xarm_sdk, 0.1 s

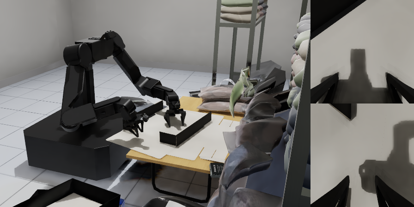R 368 -211 46, 34 18 -92, -16 -96 -25, 43. L 507 29 16, 34 -53 -78, -84 -54 0, 80. Camera 1005 -1658 793, -33 88 -34, 94 35 0
right.set_servo_cartesian([367.6, -210.6, 46.0, -165.0, -16.9, -14.0])
right.set_gripper_position(365)
left.set_servo_cartesian([506.8, 29.0, 15.8, 180.0, -39.2, -57.1])
left.set_gripper_position(676)

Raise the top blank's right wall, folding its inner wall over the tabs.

right.set_servo_cartesian([387.1, -244.4, 51.0, -167.0, -16.1, -15.4])
right.set_gripper_position(719)
left.set_servo_cartesian([504.0, 27.8, 9.9, 179.3, -38.2, -56.6])
left.set_gripper_position(678)
